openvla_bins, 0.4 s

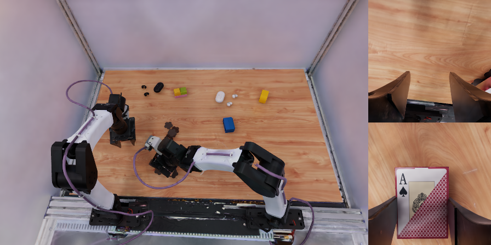R -83 173 986, -57 13 81, 45 -78 44, 65. L -247 87 1001, 2 37 93, 99 -15 3, 52. Camera 973, -5 -51 -86

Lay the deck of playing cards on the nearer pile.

128 132 133 128 128 128 144 128 128 128 128 128 128 146
